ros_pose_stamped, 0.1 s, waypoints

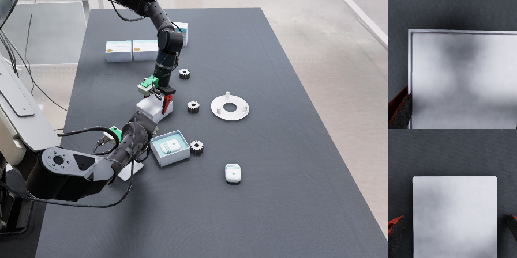R 284 -248 13, -28 30 -91, 73 68 0, 91. L 390 -14 31, -27 -25 -93, -67 74 0, 83. Camera 369 -921 820, 12 70 -71, 99 -14 4
right_pose: {position: {x: 0.2837, y: -0.2483, z: 0.0131}, orientation: {x: -0.391, y: -0.896, z: -0.084, w: 0.194}}
right_gripper: {position: 0.0908}
left_pose: {position: {x: 0.3898, y: -0.0143, z: 0.0312}, orientation: {x: 0.354, y: -0.917, z: 0.069, w: 0.172}}
left_gripper: {position: 0.0829}

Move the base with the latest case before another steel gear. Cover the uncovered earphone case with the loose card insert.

right_pose: {position: {x: 0.2828, y: -0.2479, z: 0.0115}, orientation: {x: -0.389, y: -0.896, z: -0.084, w: 0.196}}
right_gripper: {position: 0.0728}
left_pose: {position: {x: 0.3887, y: -0.0135, z: 0.0323}, orientation: {x: 0.356, y: -0.915, z: 0.072, w: 0.175}}
left_gripper: {position: 0.0764}
